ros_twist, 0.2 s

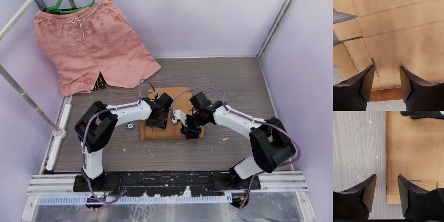R 212 -96 63, -4 60 -80, 100 2 -4, 40. L 275 44 19, 34 -4 -94, -19 -98 -2, 49. Camera -170 -9 944, 50 0 -87, -1 -100 -1

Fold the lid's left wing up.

right_twist: {linear: {x: 0.025, y: -0.024, z: 0.040}, angular: {x: 0.03, y: -0.07, z: -0.41}}
right_gripper: {position: 0.040}
left_twist: {linear: {x: 0.000, y: 0.000, z: 0.000}, angular: {x: 0.00, y: 0.00, z: 0.00}}
left_gripper: {position: 0.050}
